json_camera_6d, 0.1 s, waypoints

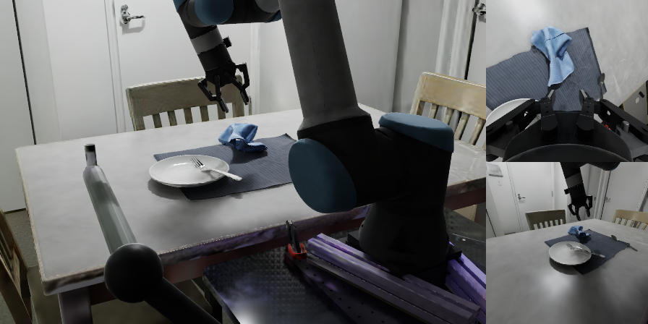R -22 -155 1361, 39 86 33, 92 -35 -17, 47. Camera 504, 0 -93 -36
{"arm": {"position": [-0.022, -0.155, 1.361], "rotation": [0.029, -0.375, 0.927, 0.919, -0.355, -0.173], "gripper": 0.047}}

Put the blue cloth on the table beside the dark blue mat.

{"arm": {"position": [-0.058, -0.132, 1.421], "rotation": [-0.025, -0.355, 0.934, 0.880, -0.452, -0.148], "gripper": 0.047}}
